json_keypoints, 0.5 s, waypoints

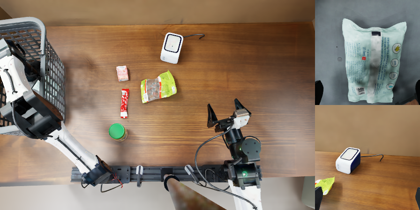R 245 -212 192, 98 18 -4, 18 -98 -3, 104. L 388 550 97, 8 16 -98, 90 -45 0, 97. Camera 26 33 893, 30 0 -95, -1 -100 0
{"right": {"points": [126.6, -234.3, 196.7, 233.2, -151.4, 193.9, 255.8, -273.1, 190.4]}, "left": {"points": [377.4, 530.1, 215.0, 440.0, 523.7, 97.2, 335.1, 575.9, 97.0]}}

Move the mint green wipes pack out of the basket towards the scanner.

{"right": {"points": [126.6, -234.3, 196.7, 233.2, -151.4, 194.1, 255.8, -273.1, 190.7]}, "left": {"points": [384.7, 534.7, 160.2, 447.8, 526.2, 42.7, 343.0, 579.5, 41.5]}}
